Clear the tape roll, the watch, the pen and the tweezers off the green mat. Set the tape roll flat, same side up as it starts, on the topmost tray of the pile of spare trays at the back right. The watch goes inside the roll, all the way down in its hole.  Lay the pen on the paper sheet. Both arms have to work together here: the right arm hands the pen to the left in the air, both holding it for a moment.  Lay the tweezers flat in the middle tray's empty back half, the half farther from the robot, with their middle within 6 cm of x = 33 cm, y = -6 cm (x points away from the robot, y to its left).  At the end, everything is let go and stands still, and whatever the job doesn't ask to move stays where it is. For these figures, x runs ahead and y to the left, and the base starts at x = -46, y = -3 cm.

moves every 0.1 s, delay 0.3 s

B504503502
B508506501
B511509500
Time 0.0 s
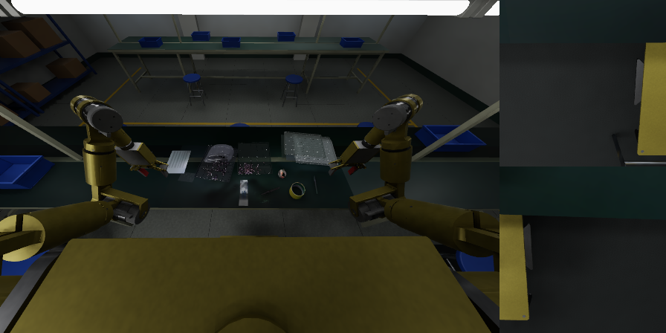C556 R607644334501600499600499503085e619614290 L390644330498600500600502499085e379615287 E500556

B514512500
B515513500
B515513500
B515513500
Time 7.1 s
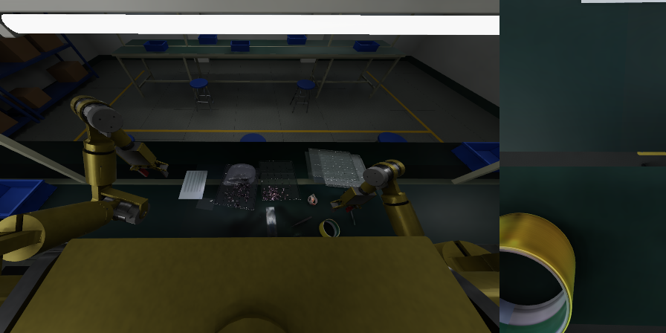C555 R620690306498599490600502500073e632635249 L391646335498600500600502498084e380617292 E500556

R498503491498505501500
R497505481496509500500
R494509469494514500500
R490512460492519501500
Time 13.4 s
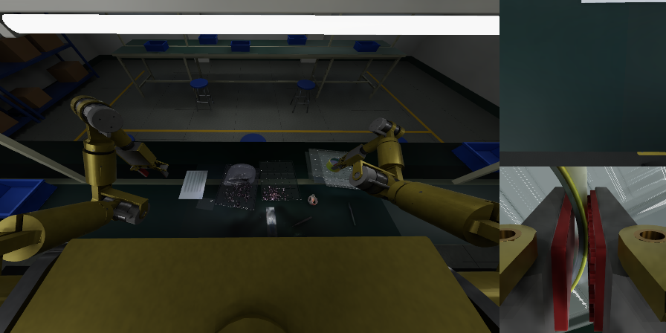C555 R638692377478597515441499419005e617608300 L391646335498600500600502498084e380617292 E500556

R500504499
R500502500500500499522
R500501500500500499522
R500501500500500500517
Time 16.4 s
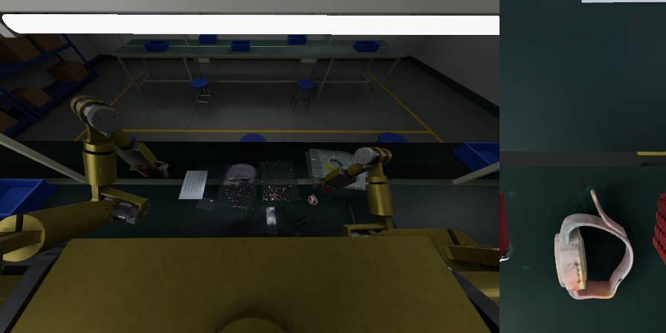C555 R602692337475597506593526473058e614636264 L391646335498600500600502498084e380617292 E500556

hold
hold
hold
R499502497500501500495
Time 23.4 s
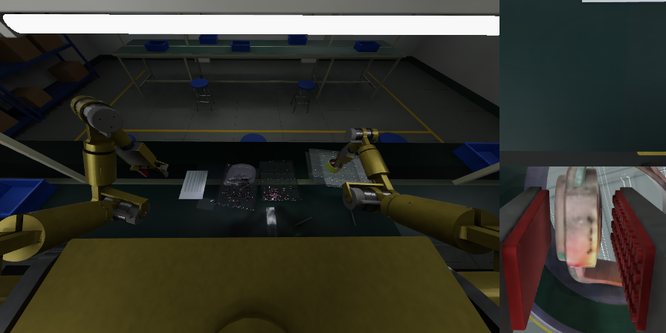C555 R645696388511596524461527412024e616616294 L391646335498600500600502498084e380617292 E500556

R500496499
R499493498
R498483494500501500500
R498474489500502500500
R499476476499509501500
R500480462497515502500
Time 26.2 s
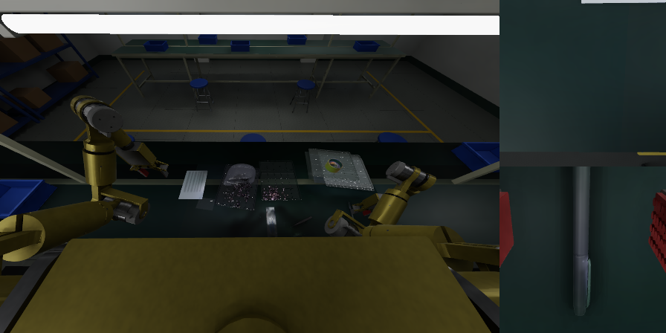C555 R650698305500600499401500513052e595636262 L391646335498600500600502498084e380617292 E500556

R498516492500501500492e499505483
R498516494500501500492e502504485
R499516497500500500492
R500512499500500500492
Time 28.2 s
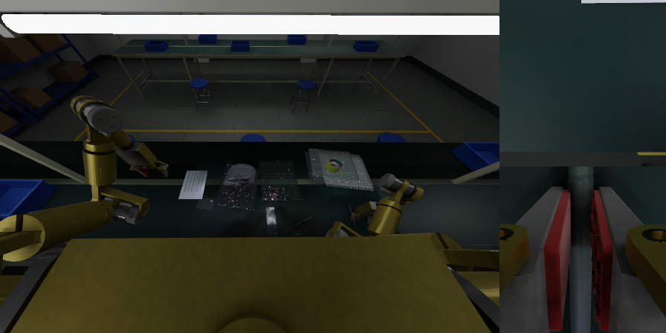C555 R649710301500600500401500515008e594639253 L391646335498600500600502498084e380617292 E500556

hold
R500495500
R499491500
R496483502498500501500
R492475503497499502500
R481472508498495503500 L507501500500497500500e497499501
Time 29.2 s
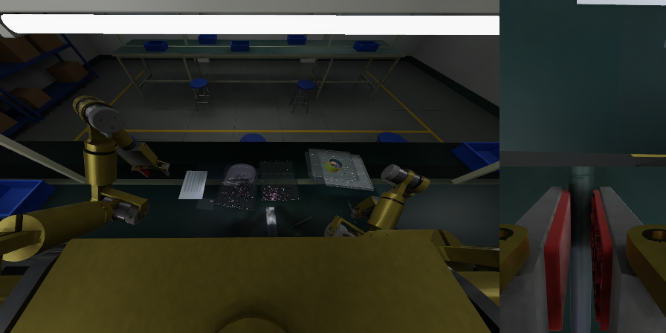C555 R642698302497600495401497510008e594638258 L393647335498600500600502502084e381617292 E500556

R442491518501477502500 L555511495497478499492
R439491518501477503500 L559512495497478498492
R440491518501477502500e495501499 L558513495497478498492e535503496
R439492517501477502500e500502500 L558513494497477498492e529502495
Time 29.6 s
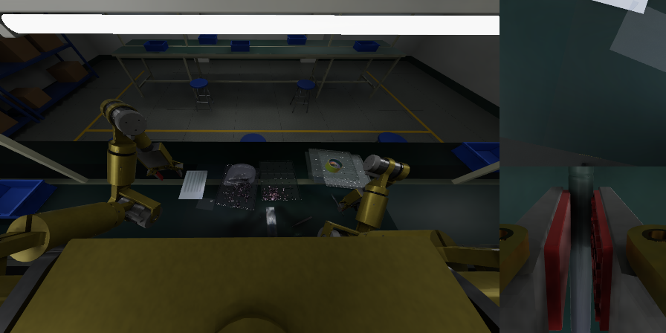C555 R621691310495600494402494481008e588637259 L410650334499600496596502529079e394619292 E500556

R441493514501477502500 L556512494497477498492
R439493512502479502500 L557512494498478497492
R438493510503480502500e493499502 L558512494498478497493
R439494507504481502500e499501500 L556512494498477497492e522501491
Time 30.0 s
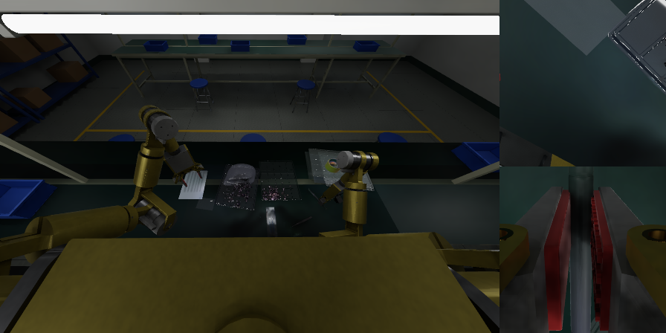C555 R595688317494600494414492449008e584637260 L434656332504600493579501561066e411621290 E500556

R440495505505482501500 L556512494498477497495e514501493
R437495504504482502500 L555513495498478497492
R437495504504481503500e496497508 L556513495499478497494
R439495504504482503500e501497512 L548511494499481498495e500500502
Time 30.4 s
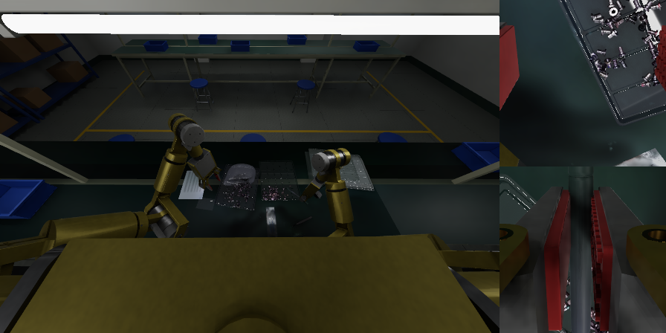C555 R569685321493600497434493425008e580636261 L459661331511599493551500586054e424622286 E500556

R441495504504482503500 L542510495499483498494e498498504
R438494505504482504500 L527507498500488499495
R438494505504482504500e494489521 L516503499501494499495
R446495504503484503500e500489525 L509501499500497499500e492498507
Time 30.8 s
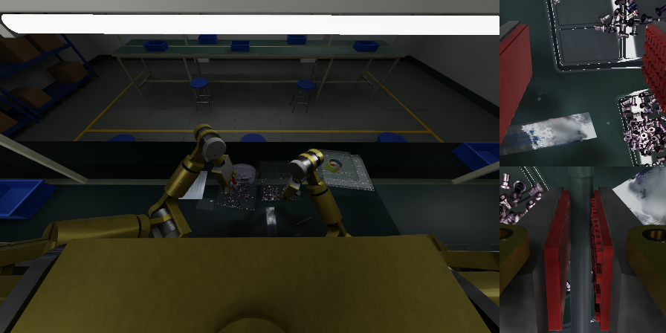C555 R542683323489599500456496410008e576635264 L482666328518598496521501598045e427622285 E500556

R457496504502487502500 L502501499e485496512
R470496504502491502500
R479497502501494501500e506493517
R491499501e508496513 Le493497506
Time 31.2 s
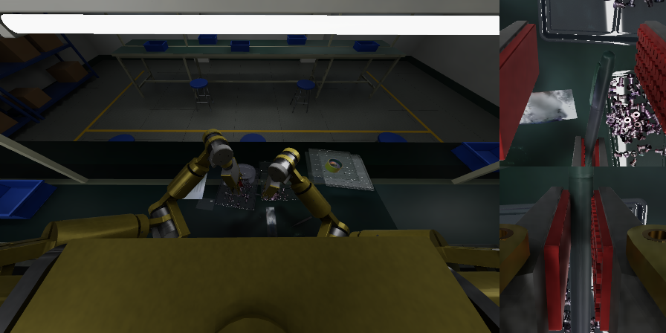C555 R517681325483599502480498402008e573631271 L489668328519598497512501599040e426621286 E500556

R500500502 Le493497506
hold
hold
hold
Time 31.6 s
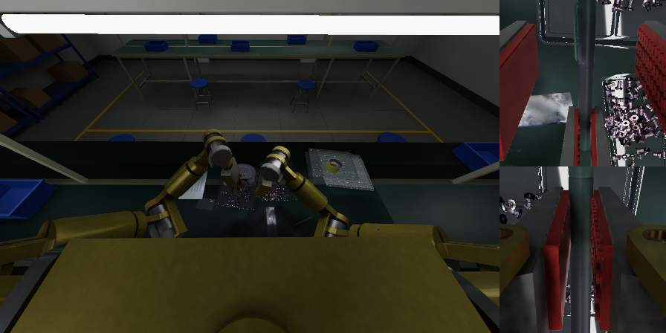C555 R509680325481598501488499401008e573628277 L488668328519598497512501599040e423620288 E500556

hold
hold
hold
hold
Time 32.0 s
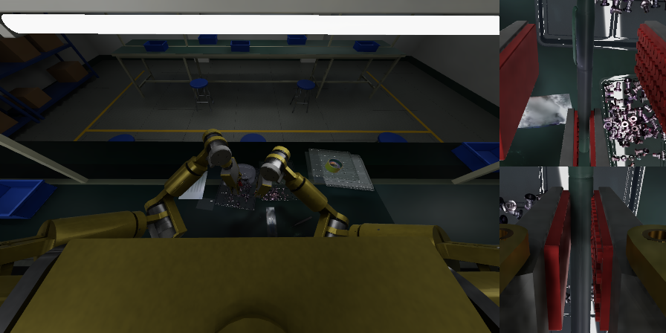C555 R509680325481598502488499401008e573628277 L488668328519598497512501599040e423620288 E500556

hold
L503504499
L506507499
L508514498500500500495
L511519497500500500495e496501501
L508518497500501501492e495500502
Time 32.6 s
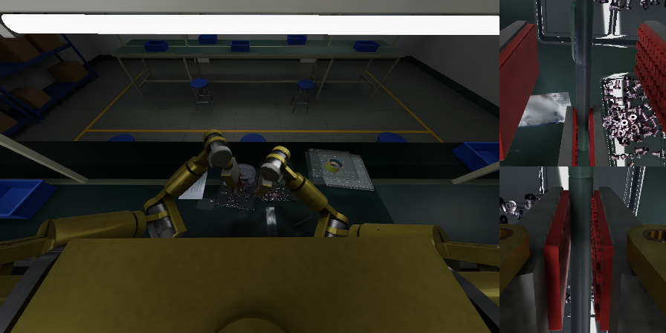C555 R509680325481598502488499401008e573628277 L489669328519598497512500599040e423620289 E500556

L503515499500501501494
L503510500500500500495
L501507499
L500503499500500500492
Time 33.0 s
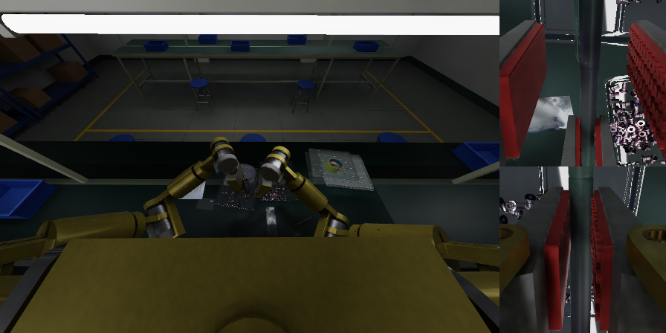C555 R509680325481598502488499401008e573628277 L493675327519598497512500599032e422621288 E500556

L500501499500500500495
L500500500500500500492
L500500500500500500492
L500500500500500500495
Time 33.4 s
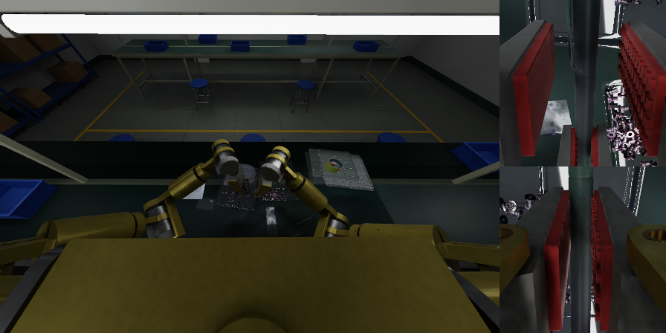C555 R509680325481598502488499401008e573628277 L493678327519598498512500599023e422621288 E500556

L500500500500500500493
L500500500500500500495
L500500500500500500495
L500500500500500500495
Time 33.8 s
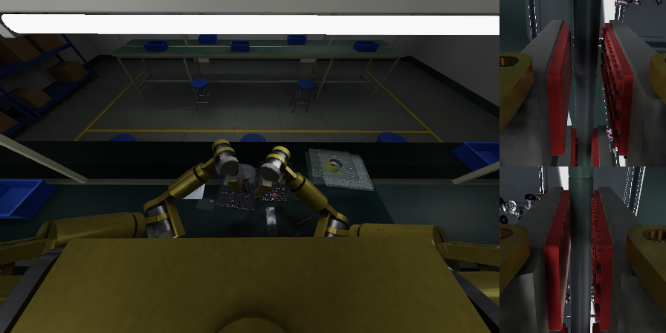C555 R509680325481598502488499401008e573628277 L493678327519598498512500599012e422621288 E500556

L500500500500500500495
L500500500500500500495
L500500500500500500506
hold
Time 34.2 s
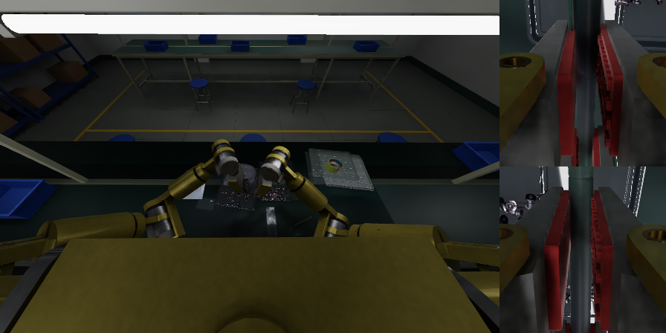C555 R509680325481598502488499401008e573628277 L493678327519598498512500599008e422621288 E500556

hold
hold
R500499500500500500514
R500499500500500500509
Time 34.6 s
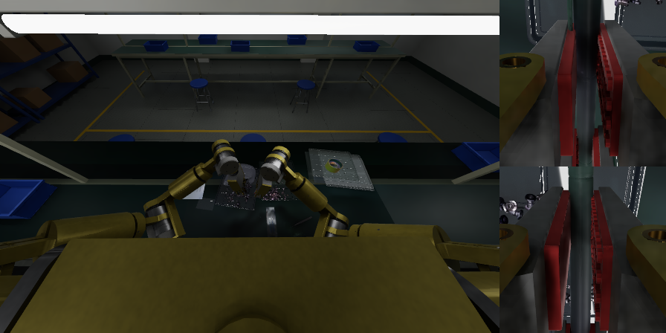C555 R509680325481598502488499401008e573628277 L493678327519598498512500599008e422621288 E500556

R500500500500500500507
hold
hold
hold
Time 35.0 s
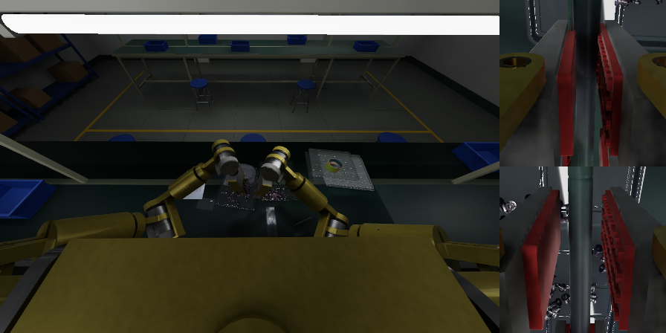C555 R509680325481598502488499401017e573628277 L493678327519598498512500599008e422621288 E500556

R500500500500500500513
R501500500500500500513
R507499499500500500510e519500510 L495500501
R513498499e526501513 L490500501
R526498499501499499500 L478500503
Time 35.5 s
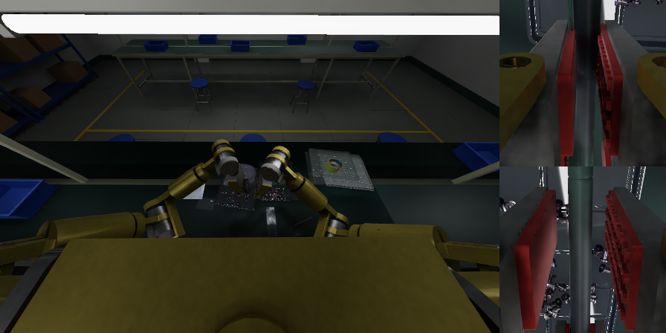C555 R509680325481598502488499401023e574628277 L493678327519598498512500599008e421621288 E500556

R532499495500498500500 L467501504500498500500
R536503492499495499505e533507500 L457504509500492499500
R540508489498493498505e536506500 L449506512500488498500
R543511488499492497508 L444509515500484498500
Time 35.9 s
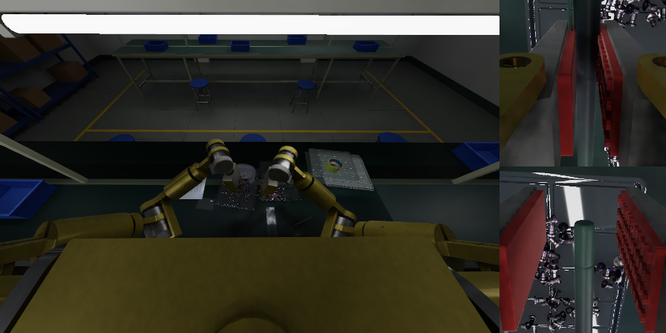C555 R517679325481598502489500401028e583629280 L486678328519598498511500599008e416623287 E500556

R541511486499491497506 L442510517500482498500
R542513485498491496508 L440510517500481498500
R542513485498491496505 L440510517500481498500e485514473
R541512485499491496507 L441510516500481498500e494513472
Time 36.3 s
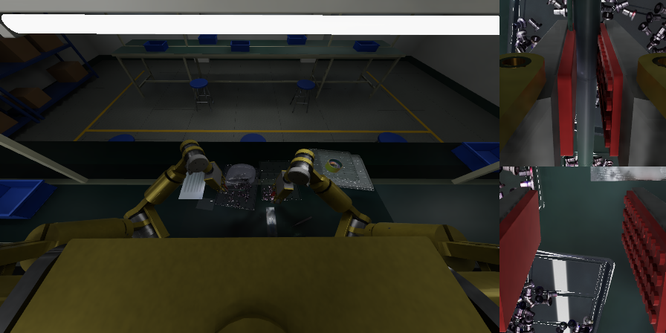C555 R534682320484599498500498400034e597632278 L465681334522598502492500600008e402629281 E500556

R541512485499491496505e525505484 L443510515500481497500
R541512485498491497508e524505483 L443511516501482497500
R541513484498491497506 L442512517501481498500e495506482
R542513484499491496508 L448518514501482499500e504507482
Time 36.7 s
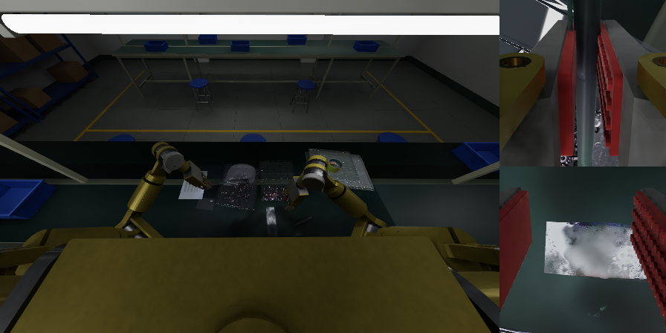C555 R551688313491599494514495401041e610634274 L439685341524597509464500593008e394634272 E500556

R541512485499491496505 L457523512501483498500
R539511486499491496507 L463527509501485498500
R538511486499492496505 L467531507501486499500
R528508489500494497505e517499485 L478524503500490499500e511504490
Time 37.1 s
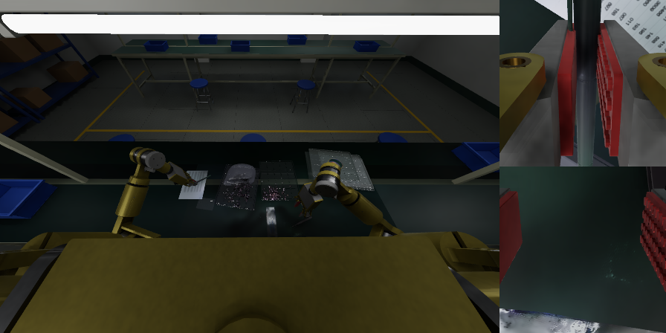C555 R569693307497600491528492404049e621634267 L416691349523596518440500580008e391637264 E500556

R518505494500497498500e509501488 L487514501500494499500e514502496
R508502497 L496506501500497499500
R502500499
hold
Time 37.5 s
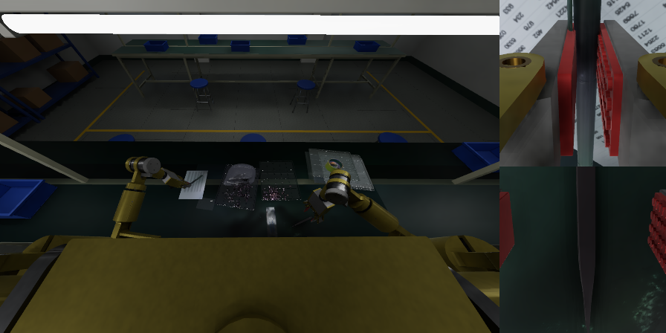C555 R582697302502599490538490408054e631633262 L404702352521595523427500568008e391638259 E500556

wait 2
R497503498501499501496 L499501500
R494505497502499501500 L500502500
R491509494504500501495 L500504500
R487512493505500501492 L500505500
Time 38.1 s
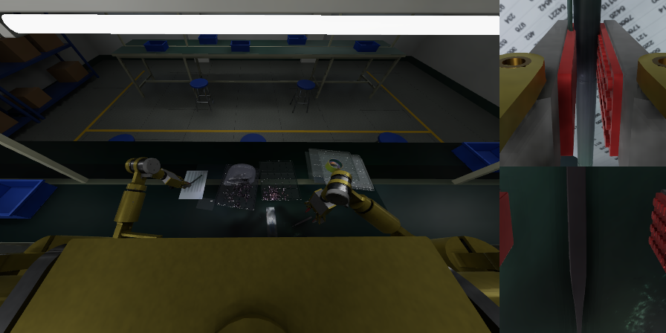C555 R583698301503599490538490408054e632633260 L404703352521595523426500567008e392638259 E500556

R487513491504500501492e493505476 L500505500e505497498
R488515492504500501492e492507474 L500505500
R493516494502500501492 L500504500
R497516497501500501492 L500505500
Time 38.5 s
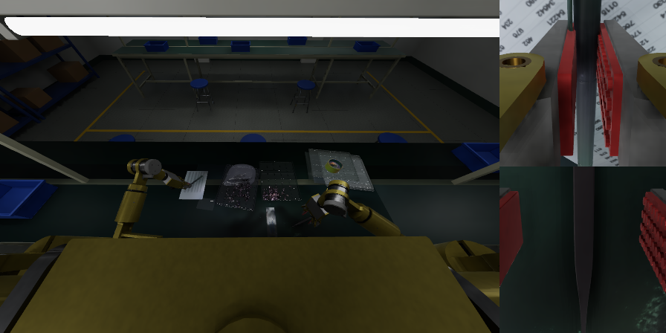C555 R579703300501600496539496408044e632635255 L404705352521595523426500567008e393639258 E500556

R500511499500500500492 L500504500
R501506499e494501491 L500503500
R500503500500500500495e494501492 L500501500500500500521
R499501499500500500492 L500500500500500500521
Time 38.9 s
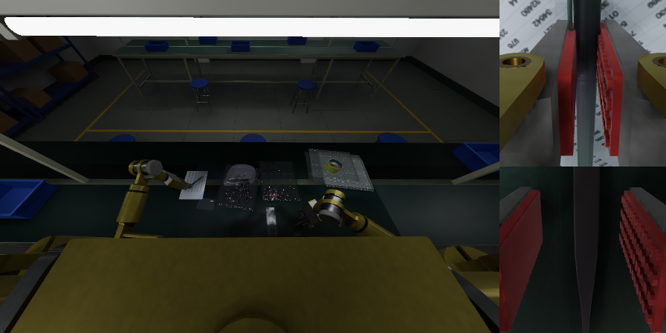C555 R576709298499600500539500408031e630637249 L404707352521595523426500567008e393639258 E500556

R500500500500500500492 L500500500500500500517
R500499500500500500492
R500499500500500500492
R500500500500500500492
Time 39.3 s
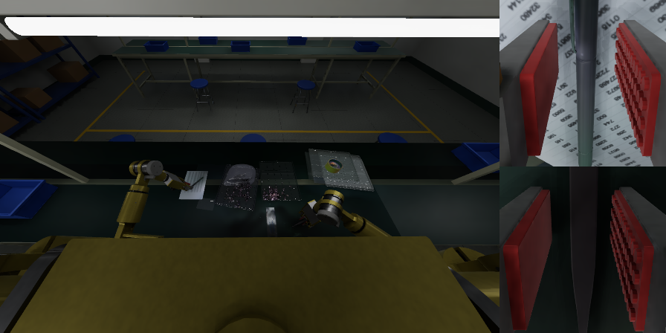C555 R576710298500600500539500408022e629638247 L404708352521595523426500567025e393639258 E500556

R500500500500500500494
R500499500500500500495
R500499500500500500495
R500500500500500500495
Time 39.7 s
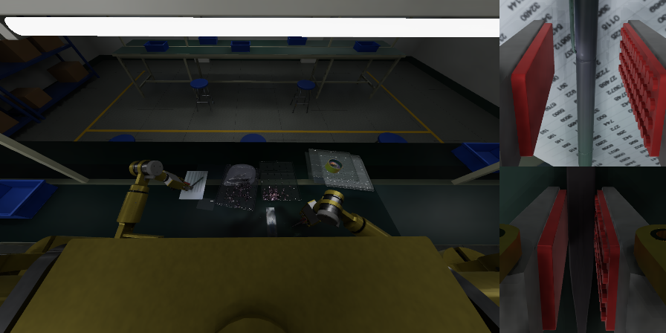C555 R576710298500600500539500408010e629638247 L404708352521595523426500567027e393639258 E500556

R500500500500500500495
R500500500500500500506
hold
hold
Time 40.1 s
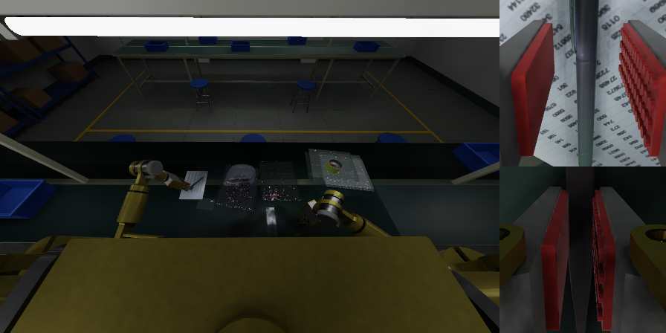C555 R576710298500600500539500408009e629638247 L404708352521595523426500567027e393639258 E500556

hold
hold
R500494500 L500496500
R500489500 L500493500
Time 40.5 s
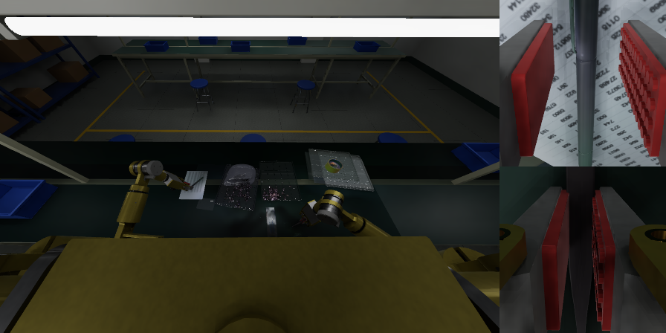C555 R576710298500600500539500408009e629638247 L404708352521595523426500567027e393639258 E500556

R498478507497500499500 L500485499
R497469512495500498500 L500477497
R491472528496500499500e470499537 L500470495501500500512
R488477540497501499500e466495542 L500466491501500500512
R483487551500502501500 L500466490500500500517
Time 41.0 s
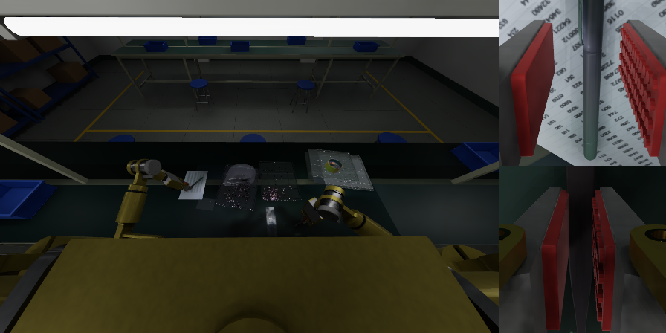C555 R576704298502600496539495408009e626638252 L403704351521595523426501567027e394639258 E500556

R483495559503501502500 L500468491500500500511e511498507
R484498561504501501500 L500477495501500500510e512498505
R485499560504501501500 L502485498501500500506
R484499561504501501500 L501493498
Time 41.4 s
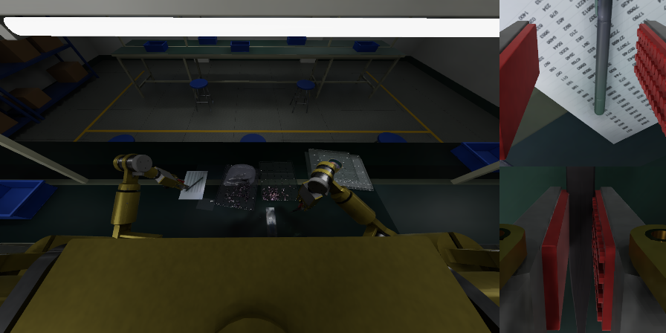C555 R571697316502600493538493408009e615635269 L403690346521595523426501567042e394638259 E500556

R485498560504501501500 L500498500
R485498560504501502500e477477531
R484498561504501502500e476473532
R484501556504501501500
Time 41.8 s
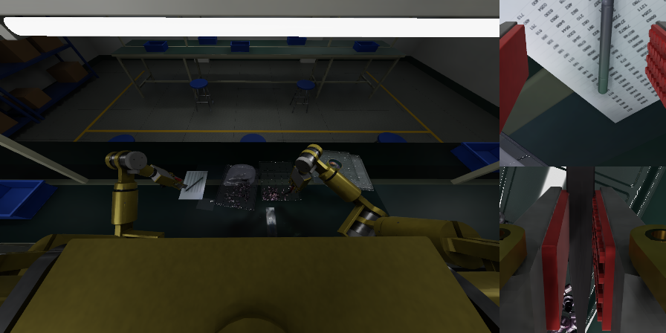C555 R565697339501600498537498407009e608628283 L403685345521595524426500567048e397638260 E500556

R487504552503501500500
R489511542
R490514534501500500500
R494512521
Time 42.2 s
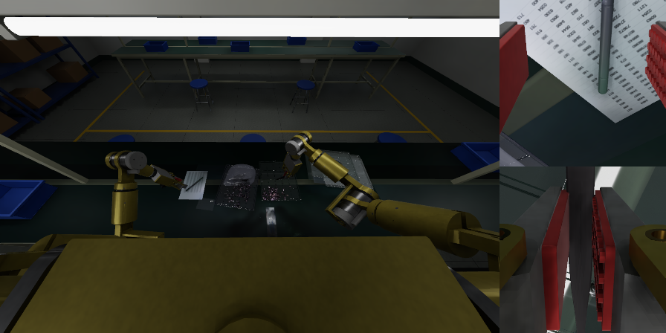C555 R558699367498600505536505407009e597615298 L403685345521595524426500567048e397638260 E500556

R496508511e489477512
R498504505e497487507
R501499502
hold
